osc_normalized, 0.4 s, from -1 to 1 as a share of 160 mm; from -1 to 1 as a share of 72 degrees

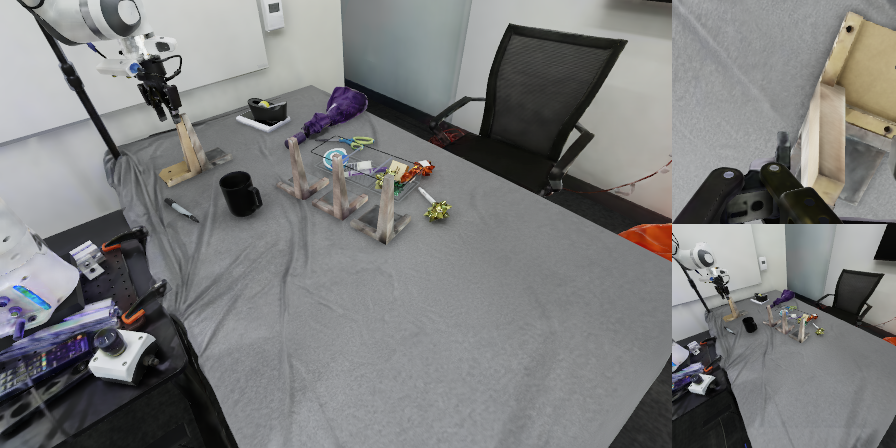R 401 336 196, -2 -9 -100, -38 92 -7, 62. Camera 263 -713 611, 40 62 -68, 81 -59 -6

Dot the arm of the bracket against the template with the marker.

[-0.195, -0.331, -0.353, -0.177, 0.059, 0.351, -0.41]
